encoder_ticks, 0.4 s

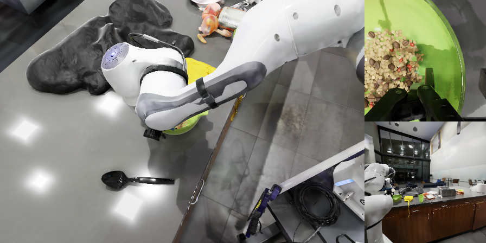R joints 43 37 14 -85 -13 109 15, 397 516 76, -8 -22 -97, -71 70 -10, 44. Camera 36 618 746, 47 -21 -86, -43 -90 -1
2538,2473,2205,1081,1904,3286,2221,44

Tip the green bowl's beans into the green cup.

2541,2478,2204,1081,1907,3292,2224,40
